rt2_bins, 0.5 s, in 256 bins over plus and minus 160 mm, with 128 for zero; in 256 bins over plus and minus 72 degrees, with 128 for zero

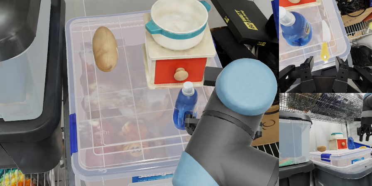R 563 -174 327, 32 -7 -94, -21 -98 0, 48. Camera 152 11 999, 62 -5 -79, -7 -100 0

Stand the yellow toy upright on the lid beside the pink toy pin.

0 142 124 94 131 139 123 111
